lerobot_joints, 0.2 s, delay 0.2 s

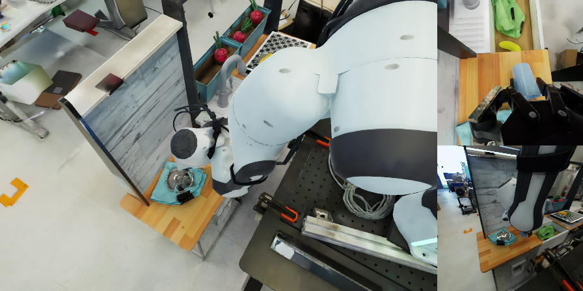R joints 34 59 -21 -108 -16 155 -54, 555 49 49, 2 -45 -89, -100 -2 -1, 48. Camera 316 408 848, 29 -43 -86, -83 -55 0
{"j1.pos": 34.3, "j2.pos": 58.6, "j3.pos": -21.3, "j4.pos": -107.9, "j5.pos": -16.4, "j6.pos": 155.3, "j7.pos": -53.8, "grip.pos": 56}

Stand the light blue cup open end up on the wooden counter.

{"j1.pos": 5.9, "j2.pos": 48.8, "j3.pos": -0.5, "j4.pos": -115.7, "j5.pos": -9.3, "j6.pos": 164.4, "j7.pos": -75.4, "grip.pos": 9}
